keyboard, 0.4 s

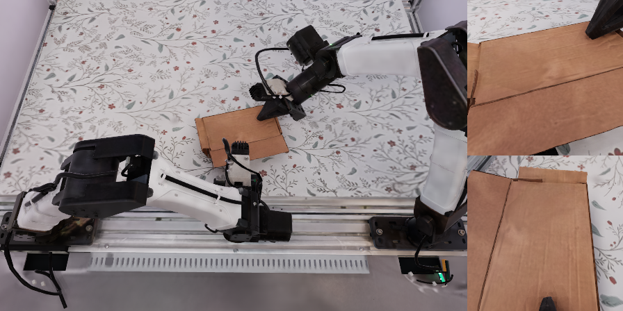R 81 687 447, -71 66 -24, -33 -2 94, 0. L 19 711 325, -1 41 91, 100 4 -1, 0. Camera 750, 2 90 45, 100 -2 0

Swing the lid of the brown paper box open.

L> f1 w1
